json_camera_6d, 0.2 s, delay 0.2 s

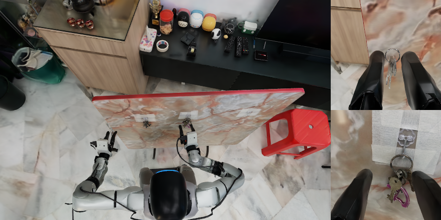R 106 91 1007, -17 -80 58, 98 -17 6, 42. L -273 117 1003, 10 -79 60, 100 9 -4, 17. Camera 1440, 0 -35 -94
{"right": {"position": [0.106, 0.091, 1.007], "rotation": [-0.052, -0.583, -0.811, 0.984, -0.168, 0.057], "gripper": 0.042}, "left": {"position": [-0.273, 0.117, 1.003], "rotation": [0.022, -0.600, -0.799, 0.995, 0.089, -0.040], "gripper": 0.017}}

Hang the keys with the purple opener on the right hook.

{"right": {"position": [0.115, 0.087, 1.007], "rotation": [-0.033, -0.578, -0.815, 0.986, -0.153, 0.068], "gripper": 0.043}, "left": {"position": [-0.272, 0.117, 1.003], "rotation": [0.022, -0.600, -0.799, 0.995, 0.090, -0.041], "gripper": 0.002}}
